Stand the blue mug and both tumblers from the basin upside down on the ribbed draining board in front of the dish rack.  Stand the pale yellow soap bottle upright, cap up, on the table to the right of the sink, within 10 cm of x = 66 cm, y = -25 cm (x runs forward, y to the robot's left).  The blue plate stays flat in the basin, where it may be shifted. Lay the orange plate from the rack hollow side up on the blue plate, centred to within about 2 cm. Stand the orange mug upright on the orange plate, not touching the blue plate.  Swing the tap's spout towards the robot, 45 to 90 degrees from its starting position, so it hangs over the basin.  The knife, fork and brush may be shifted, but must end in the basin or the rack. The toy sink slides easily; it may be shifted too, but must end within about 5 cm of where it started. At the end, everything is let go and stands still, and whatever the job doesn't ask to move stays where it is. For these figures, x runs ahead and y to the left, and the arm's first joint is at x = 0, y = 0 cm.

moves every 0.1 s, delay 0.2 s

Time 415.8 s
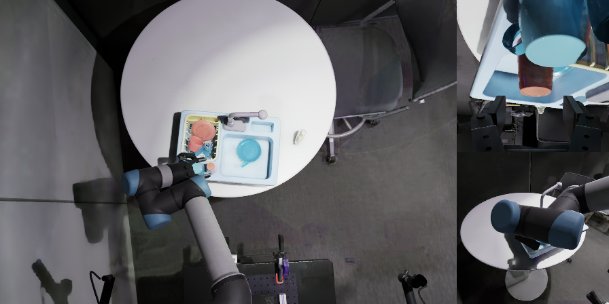C581 R478824290575561524468502595047

R493483499
R495488499
R497492499
R499496500
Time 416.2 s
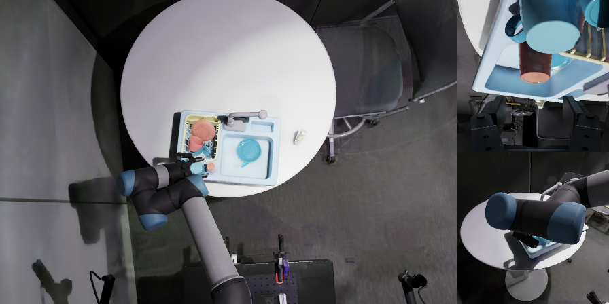C581 R476819290575561524468502595047

R499496500
R499496500
R499496500
R499497500
R499498500
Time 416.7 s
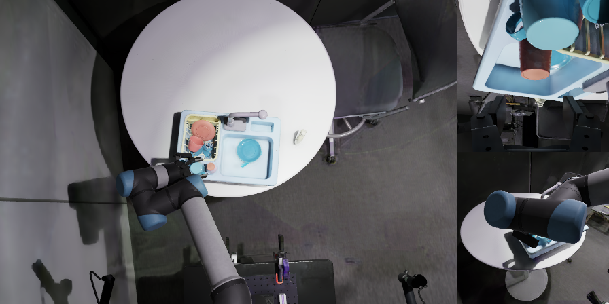C581 R476818290575561524468501595047

hold
R500501503499501501500
R500505509498503505500
R500511517496506510500
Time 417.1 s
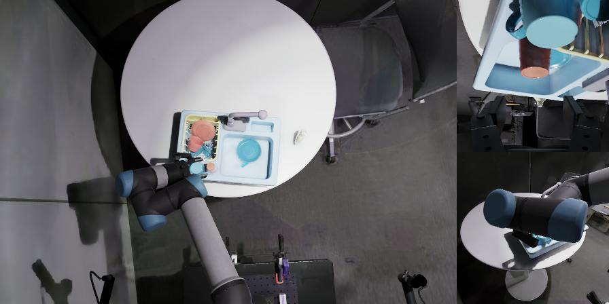C581 R475818290575562524468501595047

R500517526494509515500
R499522534493511519500
R499523541493512522500
R499523546493513525500
